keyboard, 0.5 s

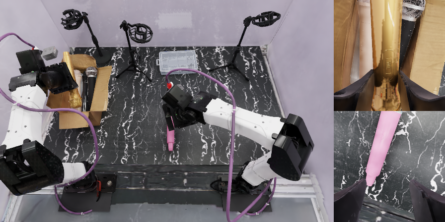R 34 717 345, -20 89 40, 95 7 31, 62. L -392 627 474, -1 71 70, 97 -17 19, 34. Camera 834, -1 87 49, 100 2 0

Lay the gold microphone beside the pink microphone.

R> d1 r2 w1 q1 L> x34
